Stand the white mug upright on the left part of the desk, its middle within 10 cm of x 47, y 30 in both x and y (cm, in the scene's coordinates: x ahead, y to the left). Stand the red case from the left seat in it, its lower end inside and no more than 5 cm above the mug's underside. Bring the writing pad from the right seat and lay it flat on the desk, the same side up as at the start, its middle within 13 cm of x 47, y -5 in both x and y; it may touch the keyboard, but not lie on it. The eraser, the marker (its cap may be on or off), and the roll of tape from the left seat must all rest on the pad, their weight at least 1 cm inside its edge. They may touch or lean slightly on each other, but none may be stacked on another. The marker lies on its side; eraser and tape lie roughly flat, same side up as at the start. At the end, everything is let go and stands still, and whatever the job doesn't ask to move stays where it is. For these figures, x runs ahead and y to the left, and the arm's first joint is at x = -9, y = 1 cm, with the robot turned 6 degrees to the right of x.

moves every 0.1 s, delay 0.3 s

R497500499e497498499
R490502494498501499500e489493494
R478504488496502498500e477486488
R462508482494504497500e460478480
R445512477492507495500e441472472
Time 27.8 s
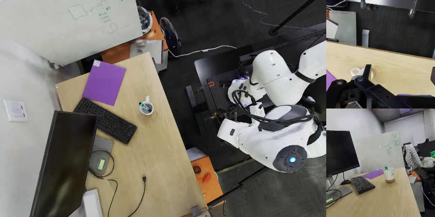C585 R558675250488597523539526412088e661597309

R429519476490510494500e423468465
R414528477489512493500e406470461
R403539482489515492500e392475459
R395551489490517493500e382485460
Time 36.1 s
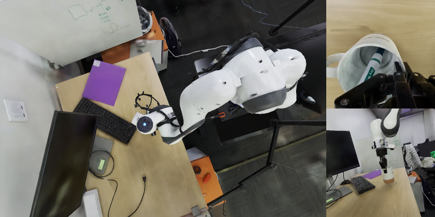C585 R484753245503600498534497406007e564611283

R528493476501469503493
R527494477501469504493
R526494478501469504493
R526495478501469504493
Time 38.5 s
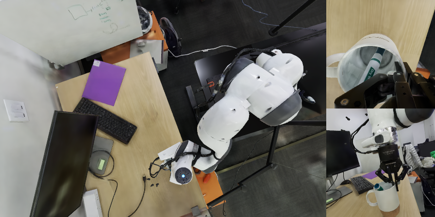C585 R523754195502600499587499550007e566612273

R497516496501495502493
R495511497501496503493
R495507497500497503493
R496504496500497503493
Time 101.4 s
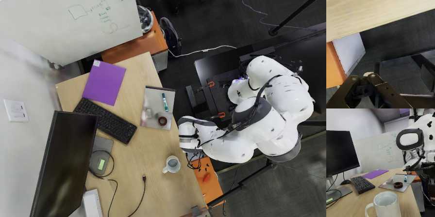C585 R551779224492600496494504600064e578623244

R563587379490454517500e532585448
R548568404491464513500e525568462
R569570398489464513500e531576465
R579566402487466513500e535577471
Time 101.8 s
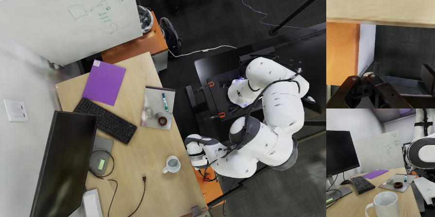C585 R560797196480597484457506590064e583636233

R558549425489474510500e526560480
R561545435489478508500e527557484
R544534453492483506500e521545490
R526523467494489504500e513532494
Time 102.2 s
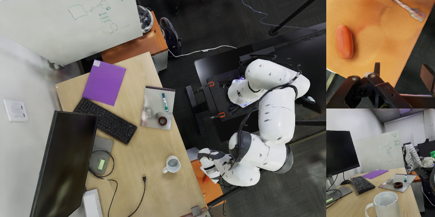C585 R581814167477591466428507569064e591654223

R512515480496493503500
R503510489497496502500
R501507492498496502500
R502506494498497501500
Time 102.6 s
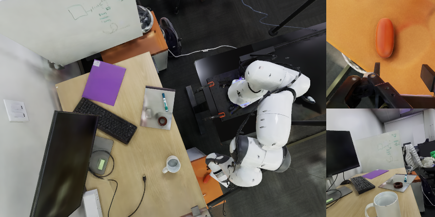C585 R594823154478587457418507557064e596665220

R502506495498497501500
R503506497
R503504498
R503502498
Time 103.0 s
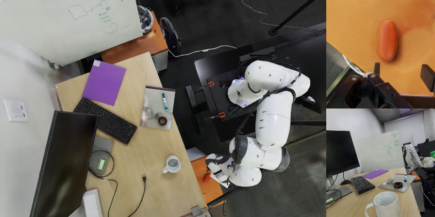C585 R594824153478587456417507555064e597667220

R503500498
R502499498
hold
hold
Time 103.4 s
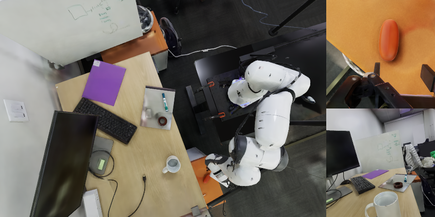C585 R594825152478586454416507554064e597668220

R498499502
R498499502
R498499502
R498499502
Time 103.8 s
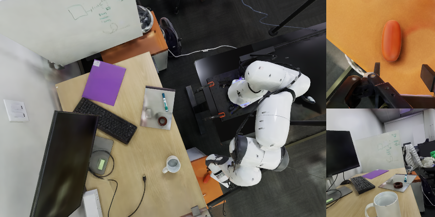C585 R595825151478586454416508554064e597669219

R498499502
R499499502
hold
hold
hold
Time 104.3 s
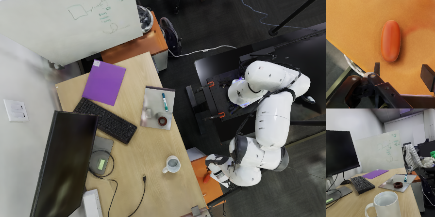C585 R595825152478586454416508554064e598669219

R499506493500500501500
R497514485500500502500
R496518481500500503500
R497522480500500503500
R501521484
R502519487
R502514491501499501500
R501511493
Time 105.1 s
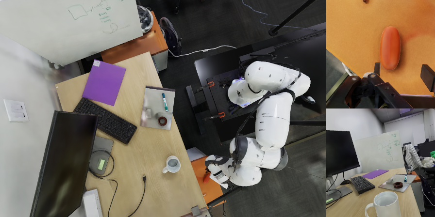C585 R593827148475585453417506555064e599672219

R501509493
R501510492
R499517487501499502500
R498524482501499504500
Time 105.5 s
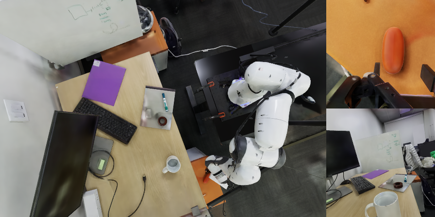C585 R593830146474584452417506555064e601676219

R500523484501499503500
R502521486
R503518489501499501500
R501513491
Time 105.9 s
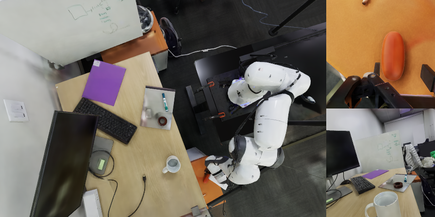C585 R591832143471583452417504556064e602680219

R501510492
R502507494
R503506495
R504506496
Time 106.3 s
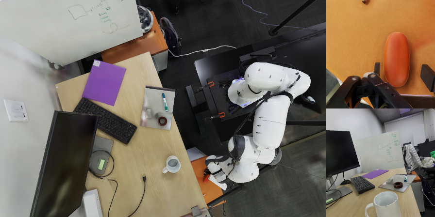C585 R591836141469582452417502556064e603685220

R504506497
R504506497501498500460
R502505498500499500460
R501503499500499500460
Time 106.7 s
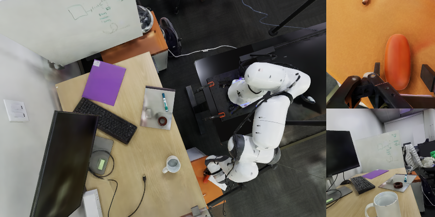C585 R591837140469582452417502556064e603687220

R500502500500500500460
R500488501500499499460
R499473502500499497461
R500473502500499497461
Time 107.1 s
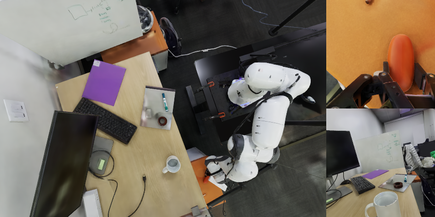C585 R591837139470582452416502555040e604688221

R498474502500499498461
R497479504
R497484506
R497487507
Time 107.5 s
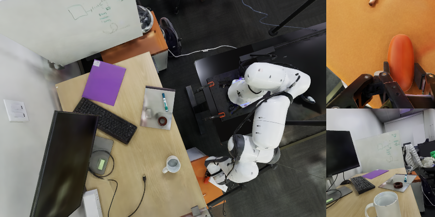C585 R592835138472583451416503553039e603687220

R497488507
R497489506
R499493507
R501498507
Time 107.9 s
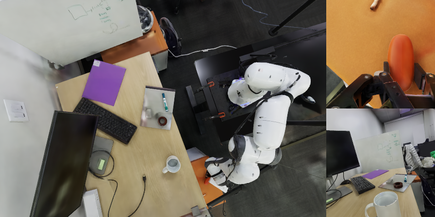C585 R592833138473583451415503553039e603684220

R503502507
R503504504
R501504501
R499503498
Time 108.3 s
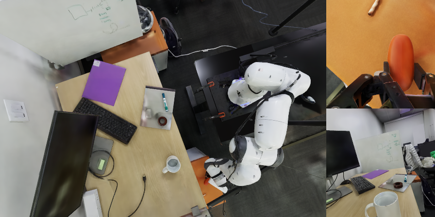C585 R591830139473583451416504553039e602680219

R498502497
R498502497
R499502498
R499502498
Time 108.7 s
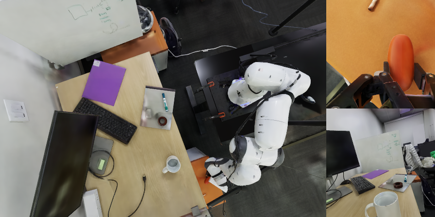C585 R592830140473583452416504554039e602680219

R500502498
R500502498
R500502498
R500502498
R500502499
R500502499
hold
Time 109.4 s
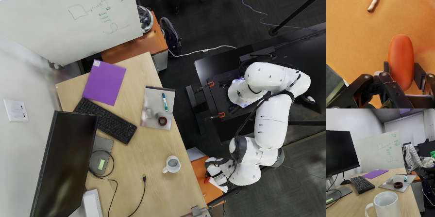C585 R591830140473583451416504554039e602680219

hold
hold
hold
hold
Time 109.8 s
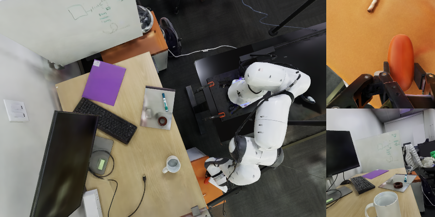C585 R591831139473583451416504554039e602681219

R501499501
R500499502
R495490513501505498490
R489482524501510497490
R483468540502516496490
R479453551502521495490
R480443554502522496490
R482436556502523496490
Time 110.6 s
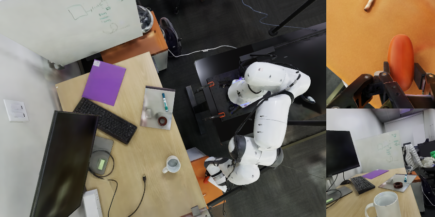C585 R590830142472584453418505557039e601678219

R484431557502524497490
R489445545501519499490
R488443547501520499490
R485439548502522499490
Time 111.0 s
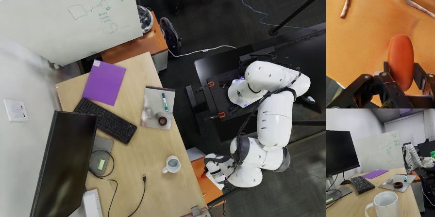C585 R584820153469586460430509571039e597664220

R482432551503525498490
R484443540502520500490
R483438539502520499490
R483435539503522498490
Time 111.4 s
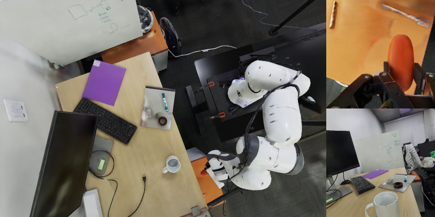C585 R582806163466588467444509582039e596647223

R479428538504525496490
R476421536504526495490
R483437528502519496490
R481437526502518495490
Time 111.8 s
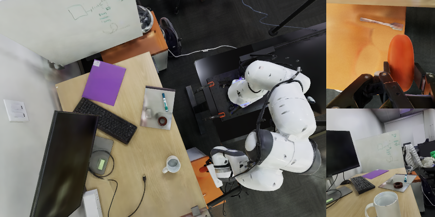C585 R577792171462589476462509592039e597632228

R479438526502520493490
R471434524503523489490
R465429523502524487490
R461431522502522485490
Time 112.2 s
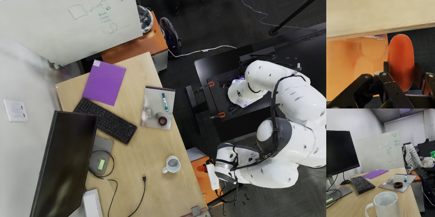C585 R570775175461591486482508598039e597618237

R461436523502521485490
R465446521502518484490
R469455519501516483490
R471463515500513481490
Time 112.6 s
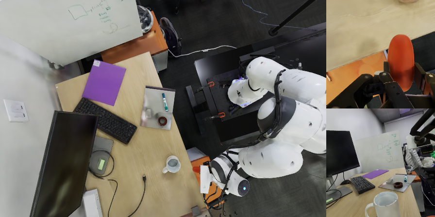C585 R558757177472596495507507599039e592607250

R469468510499512479490
R465473507497512477490
R463477504496511475490
R463485502494510474490
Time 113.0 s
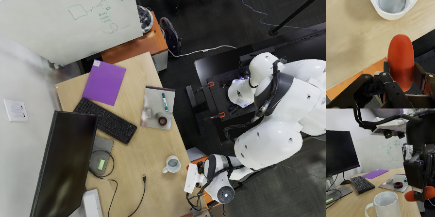C585 R547744181489599498524505597039e587602262

R465493498492509473490
R477500495494506479490
R481504493493505480490
R485505492493505481490
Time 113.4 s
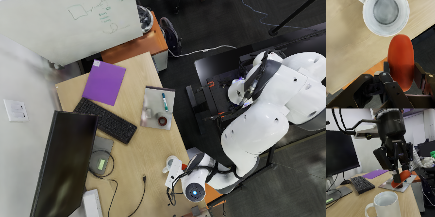C585 R534736184510599494535502593039e579603269

R487503492493505481490
R490502493495504485490
R491501494495503487490
R494501494495502488490
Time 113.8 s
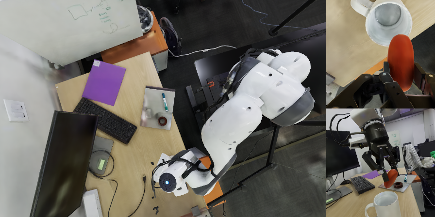C585 R526736184527595487541501591039e569609273

R496500494496502489490
R496500495496502489490
R496500496496502489490
R497500496496502489490
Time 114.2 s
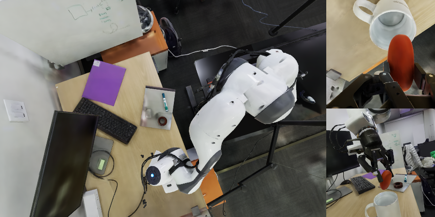C585 R522737184536592481544501590039e563614275

R496500496496502490490
R499500496497502492490
R502499495497501494490
R505498495498500495490
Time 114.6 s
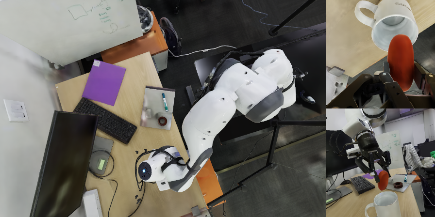C585 R519737184542588478546500589039e560618276

R507497496499500495490
R508497497499500496490
R507498497499500496490
R506499498
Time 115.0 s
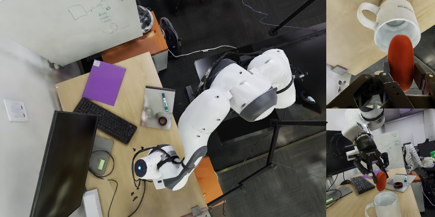C585 R517738184544587476547501588039e557620276

R504500499
hold
hold
hold
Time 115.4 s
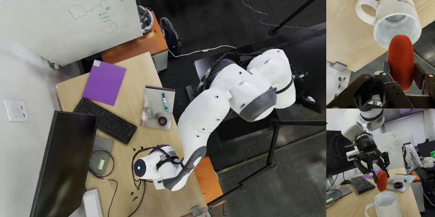C585 R519737183547585475547500588039e557621276

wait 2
R499504500
R499507500
R499522500
R499536500
R498548500
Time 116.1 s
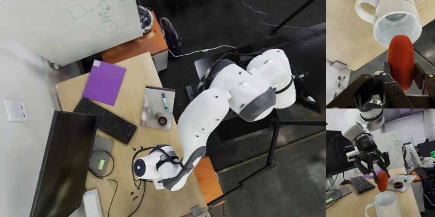C585 R519737183547584475547500588039e557621276

R496551498
R494550498501500503490
R493541498501500504490
R492533498501500504490
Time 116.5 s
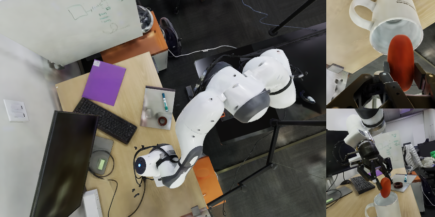C585 R521745184550583475547499588039e555625275

R491523499501499505490
R491517500501499505490
R491512500501499505490
R492509500501499505490
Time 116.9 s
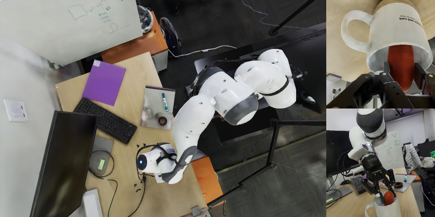C585 R521756183551582474547498588039e551632274

R493508501501499505490
R493508501501499505490
R493508501501499505514
R493508501501499505507
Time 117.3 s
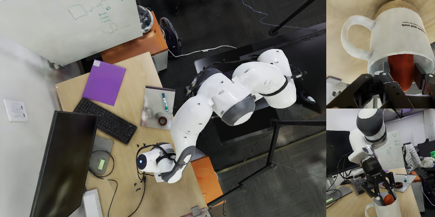C585 R521758183551582474547499588039e550634273

R493507501501499505507
R493507501502500505500
R494507502502500505500
R496506501502500504500
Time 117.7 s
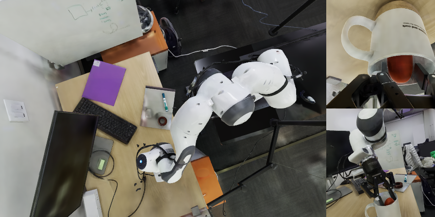C585 R521759183550582474547499588045e550634273

R498504501
R500501501
R501477502
R501454502
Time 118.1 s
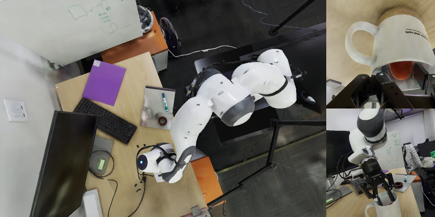C585 R519760183548584475546500589046e550635273

R501432502
R504417504
R507421509
R510432512
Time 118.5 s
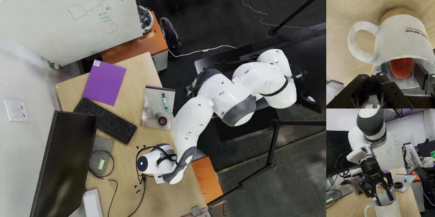C585 R518757181546585475547501588046e551633273

R512452513501500497500
R513467511501500496500
R513479510500500495540
R512485508500500495540
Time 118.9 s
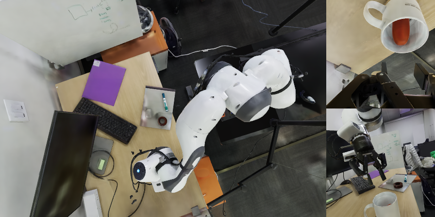C585 R516736180544586475547502588046e556623276

R511488507499500495539
R511488506499500496529
R511488505499500496520
R511488505499500496510
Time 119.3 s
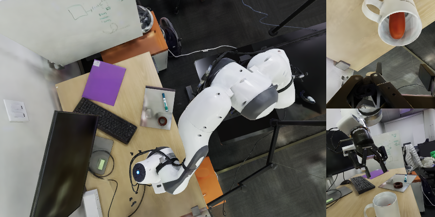C585 R516732182544587476546501589063e558620277

R510488505499500496500
R509489505499501496500
R506492504
R503496502
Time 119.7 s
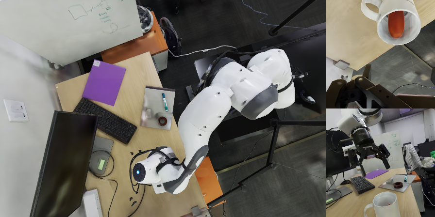C585 R517732182545586476546501589088e558620278

R502499500
hold
R500501498
R499501499
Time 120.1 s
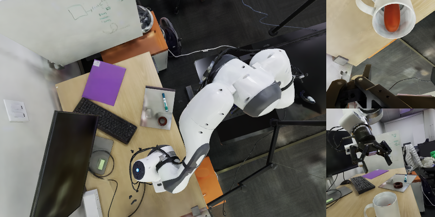C585 R519729183547585475548500588088e558618279

R498501499
R498501499
R498501499
R498501499
R498501499
R498501499
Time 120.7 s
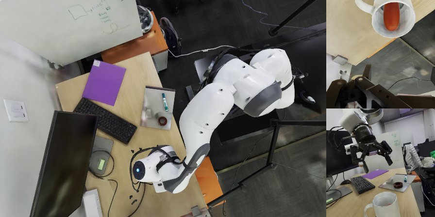C585 R519729183547585475547500588088e559618279

R498501499
R498501499
R498501499
R498501499
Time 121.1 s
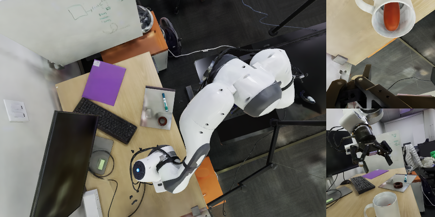C585 R519729183547585475547500588088e559618279

R498501499
R499501499
R499501498
R500501498
